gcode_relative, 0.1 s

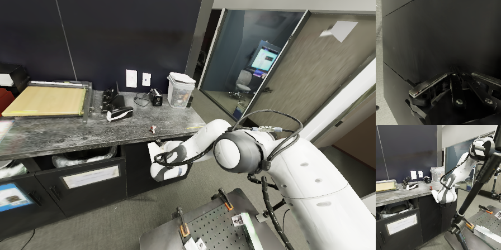R 761 155 -113, 69 16 -70, 69 16 71, 3. Camera 183 355 565, 68 -47 -57, -39 -88 25

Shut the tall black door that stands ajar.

G91 G1 X-10.4 Y10.1 Z-2.1 A0.3 B0.8 C0.8 S44.1
